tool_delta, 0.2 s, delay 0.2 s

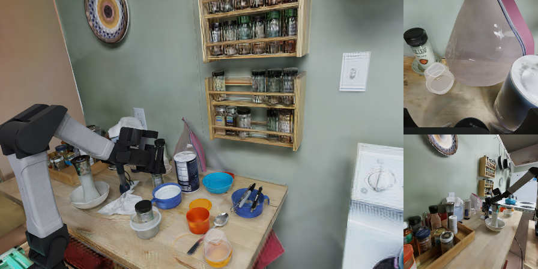R -210 461 851, 41 49 77, 88 -1 -47, 52. Camera 548, -3 36 93, 100 9 0

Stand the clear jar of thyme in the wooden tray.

R500500500500500500486
